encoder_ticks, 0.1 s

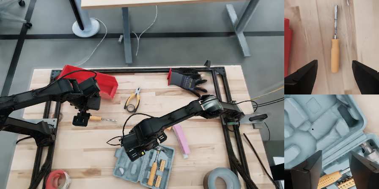R joints 13 135 118 -71 -6 77, -122 -6 64, -12 2 -99, 43 -90 -7, 31. L joints 21 74 58 -63 2 34, 80 228 137, 3 -20 -98, -97 24 -8, 47. Camera -323 53 1052, 44 -7 -89, -14 -99 1
2198,3579,3389,1243,1975,2926,31,2287,2891,2711,1335,2073,2439,47

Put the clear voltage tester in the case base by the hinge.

2158,3595,3409,1247,1965,2771,31,2287,2891,2711,1335,2073,2439,47
